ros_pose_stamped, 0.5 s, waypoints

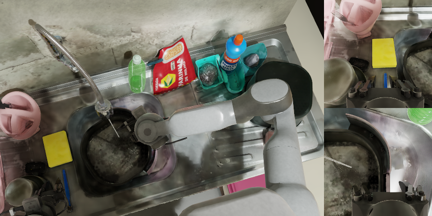R 422 28 -31, 22 8 -97, 33 -94 0, 70. L 308 356 110, 57 0 -82, 0 -100 0, 34. Camera 123 40 1238, 28 -8 -96, -28 -96 0
right_pose: {position: {x: 0.4225, y: 0.0281, z: -0.0310}, orientation: {x: -0.979, y: -0.167, z: -0.119, w: 0.022}}
right_gripper: {position: 0.0700}
left_pose: {position: {x: 0.3078, y: 0.3564, z: 0.1097}, orientation: {x: 0.955, y: -0.001, z: 0.298, w: 0.002}}
left_gripper: {position: 0.0336}

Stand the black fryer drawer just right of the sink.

right_pose: {position: {x: 0.4222, y: 0.0279, z: -0.0315}, orientation: {x: -0.978, y: -0.170, z: -0.119, w: 0.020}}
right_gripper: {position: 0.0000}
left_pose: {position: {x: 0.3124, y: 0.3592, z: 0.1228}, orientation: {x: 0.954, y: 0.000, z: 0.301, w: 0.000}}
left_gripper: {position: 0.0337}
